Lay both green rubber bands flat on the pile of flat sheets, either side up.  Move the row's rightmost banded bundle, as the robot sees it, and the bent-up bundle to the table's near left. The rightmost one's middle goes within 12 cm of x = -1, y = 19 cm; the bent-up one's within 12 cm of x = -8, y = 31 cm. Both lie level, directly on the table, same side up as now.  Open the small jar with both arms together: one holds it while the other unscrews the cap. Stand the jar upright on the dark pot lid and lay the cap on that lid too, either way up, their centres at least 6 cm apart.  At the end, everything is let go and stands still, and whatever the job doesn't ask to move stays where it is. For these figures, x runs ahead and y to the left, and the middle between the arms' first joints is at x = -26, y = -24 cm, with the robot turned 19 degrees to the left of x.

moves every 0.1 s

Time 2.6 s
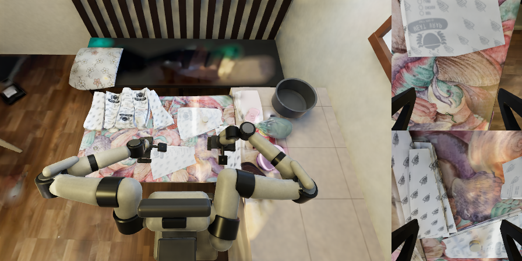C565 R536744334500600499400500504089e597680275 L443756331499600498501498400089e390667278

L489503500500498500495
L476507502500495500495
L457512503501492500485
L444515504501490501488
L433518502500487502481
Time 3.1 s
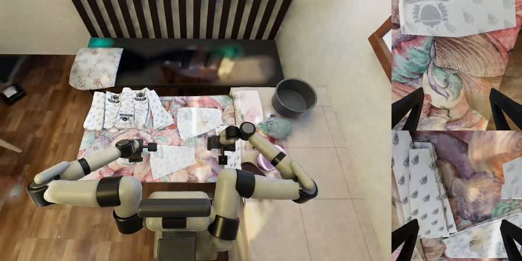C565 R536744334500600499400500504089e597680275 L428761331501600498510498401069e388664272

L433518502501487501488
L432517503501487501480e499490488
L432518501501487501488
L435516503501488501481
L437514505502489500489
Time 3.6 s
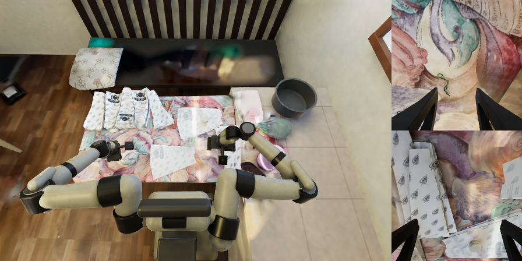C565 R536744334500600499400500504089e597680275 L397770332501600499530499405037e387662267

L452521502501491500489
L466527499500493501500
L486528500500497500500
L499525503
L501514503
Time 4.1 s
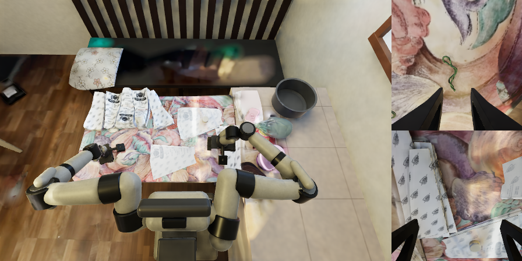C565 R536744334500600499400500504089e597680275 L386781331501600499537498407030e386667270

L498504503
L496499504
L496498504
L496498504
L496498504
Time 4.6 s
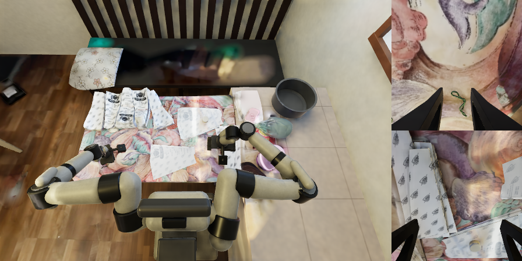C565 R536744334500600499400500504089e597680275 L386782331501600499537498407030e386668270

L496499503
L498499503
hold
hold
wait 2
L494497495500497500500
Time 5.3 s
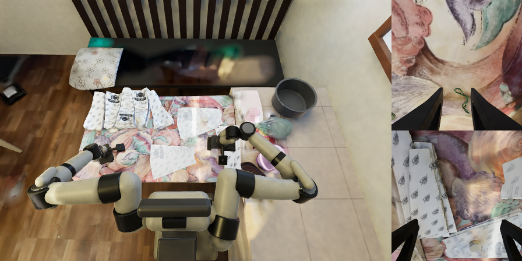C565 R536744334500600499400500504089e597680275 L385782332501600500538499407030e386668270

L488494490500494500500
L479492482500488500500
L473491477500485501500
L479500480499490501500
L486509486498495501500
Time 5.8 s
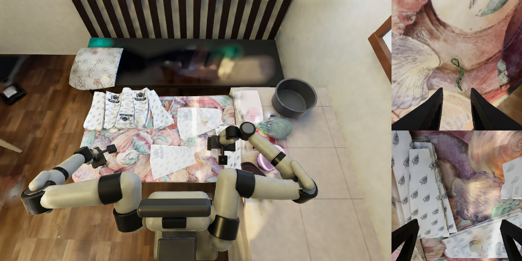C565 R536744334500600499400500504089e597680275 L375779326500600501552501415030e386664266

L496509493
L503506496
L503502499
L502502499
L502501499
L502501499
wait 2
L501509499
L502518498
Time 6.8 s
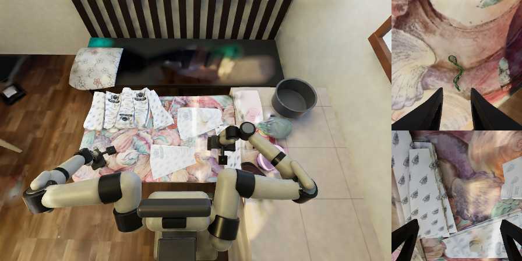C565 R536744334500600499400500504089e597680275 L375782324500600500553500415030e386666267

L504523498
L504522498
L501518501500501499495
L500515501500501499495
L499508500500500500495
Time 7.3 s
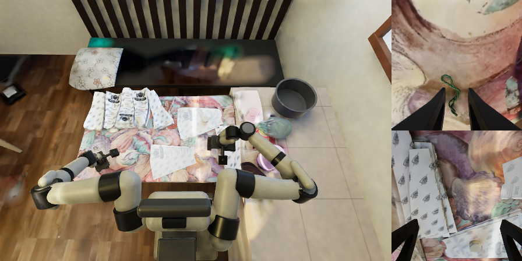C565 R536744334500600499400500504089e597680275 L376791324502600500553499415024e386672270

L499503499500500501495
L499503499500500501495
L500503498500500501495
L501503498499500500495
L501503497499500500495
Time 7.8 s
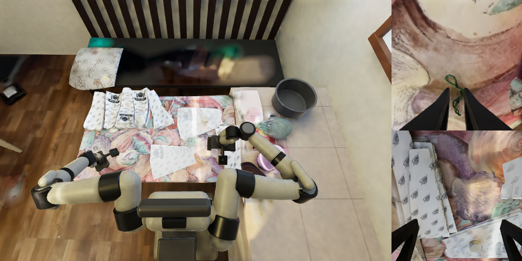C565 R536744334500600499400500504089e597680275 L376791325501600501553501415016e386672270

L501503497499500500495
L501503497499501500495
L501503496499500500495
L501501496499500500495
L499500495499500500495
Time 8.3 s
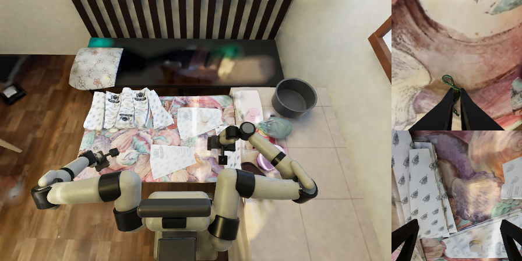C565 R536744334500600499400500504089e597680275 L375791325501600501553501415007e386672270

L499500495499500500495
L499500495499500500495
L500500496499500500508
L500500496
L500500496
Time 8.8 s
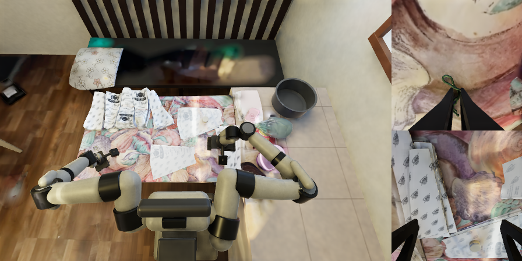C565 R536744334500600499400500504089e597680275 L376791325501600501553501415007e386672270

L500500497
L499500498
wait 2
L500489499
L500478499
L512466513501501501500
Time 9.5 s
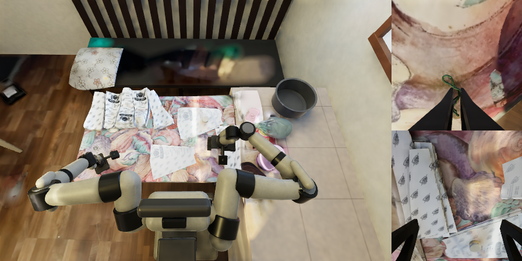C565 R536744334500600499400500504089e597680275 L377788321501600497553496415007e386670269

L523458530503502502500
L543468540504504500500
L552481541503505500500
L558488542503506500500
L561488544503506499500
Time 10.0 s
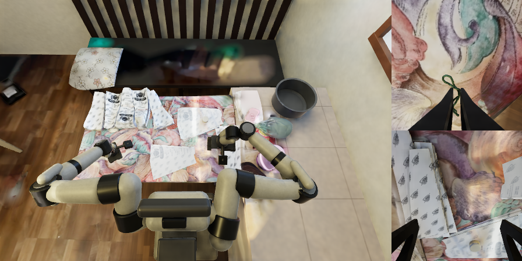C565 R536744334500600499400500504089e597680275 L396779332500600496549497413007e387669272

L559487547504506499500
L559489546504506500500
L561492544503506500500
L562493544503505499500
L560493545503505499500
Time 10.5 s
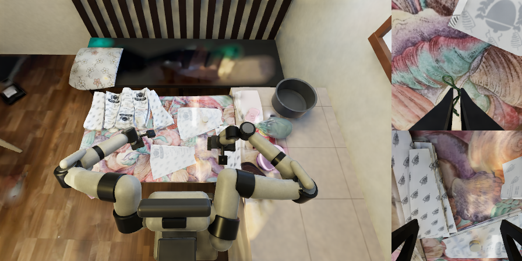C565 R536744334500600499400500504089e597680275 L427777351501600497540497408007e395681290

L559492545503505499500
L561493544503505499500
L563492543503505499500
L563492542503505499500
L563492542503506499500
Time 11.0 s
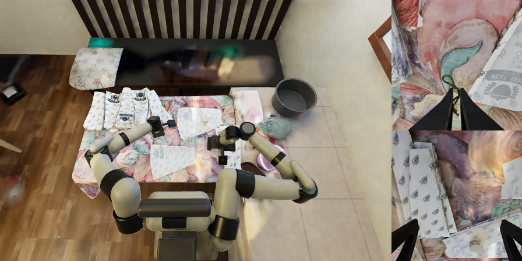C565 R536744334500600499400500504089e597680275 L455777369500600497533497405007e414690307

L563494541503506499500
L563495540503505499500
L566496539502506499500
L568496539502506498500
L566496537503506498500
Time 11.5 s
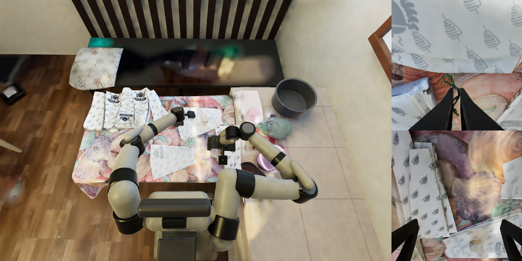C565 R536744334500600499400500504089e597680275 L481779387499600499525499403007e443693319

L562496534503505497500
L543498518501504498500
L530508504499503498500
L520519504
L510522501
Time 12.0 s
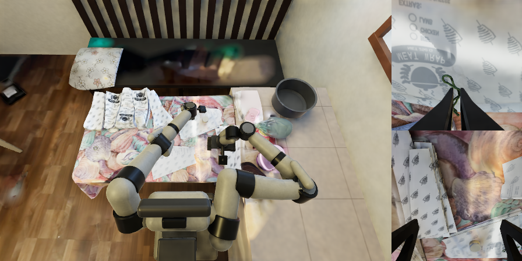C565 R536744334500600499400500504089e597680275 L494780396499600502521502402007e467693320

L508523495
L507512497499501498516
L506501501501501498516
L505496504501500499511
L501497504
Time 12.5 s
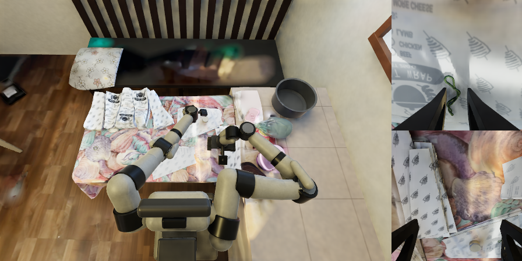C565 R536744334500600499400500504089e597680275 L497786394500600499520499402022e469701318

L500497503
L503499500
L499498503
L498497504
L499499503
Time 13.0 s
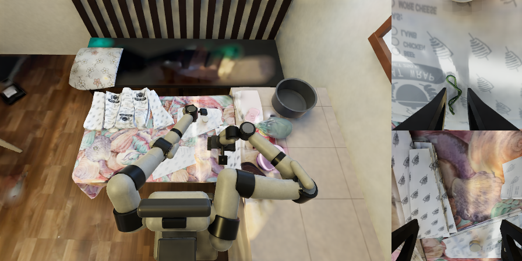C565 R536744334500600499400500504089e597680275 L497785395500600499521499402022e469701318

L500499502
hold
L502502497
L502501499
L499500501
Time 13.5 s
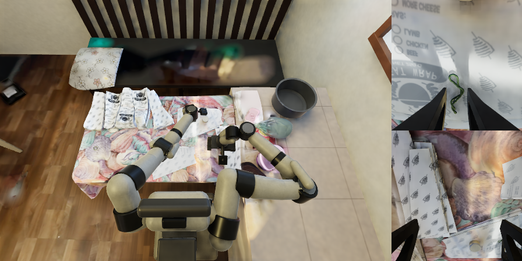C565 R536744334500600499400500504089e597680275 L496786395500600500521500402022e469701318

hold
hold
hold
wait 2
L500491500
L500484499
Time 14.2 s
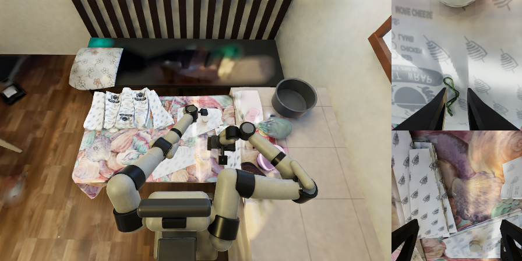C565 R536744334500600499400500504089e597680275 L498786394502600498520498402022e469700318

L484475501
L468474501503498502500
L442480495502497502513e424499501
L426486491502497503513e415502495
L418493487500496503516
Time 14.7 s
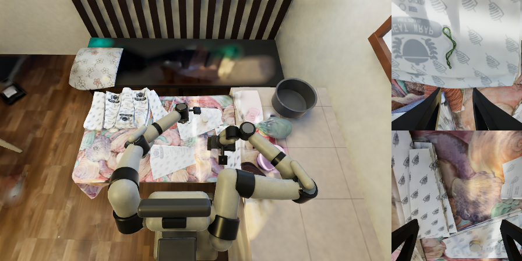C565 R536744334500600499400500504089e597680275 L483774389502600501518500402036e442694318

L422497482499497502509
L427494485500497502507
L431494486
L431497485
L432499484
